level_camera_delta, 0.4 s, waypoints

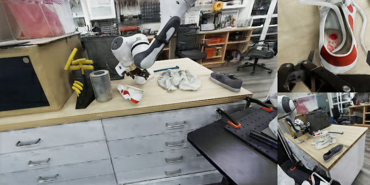R -16 346 857, 26 76 59, 92 -1 -39, 87. Camera 384, -3 47 88, 100 7 0

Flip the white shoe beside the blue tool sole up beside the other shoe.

R496516505502500500460
